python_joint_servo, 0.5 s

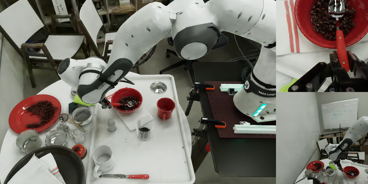R joints 6 70 -13 -69 1 115 -27, 622 -81 81, -38 -18 -91, -44 90 0, 18. Camera 458 556 889, 2 -67 -74, -100 -3 0
arm.servo_j([0.098, 1.219, -0.218, -1.203, 0.011, 2.016, -0.473])
arm.gripper.move(0.018)

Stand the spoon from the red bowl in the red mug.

arm.servo_j([0.075, 0.959, -0.223, -1.491, 0.048, 2.138, -0.455])
arm.gripper.move(0.000)
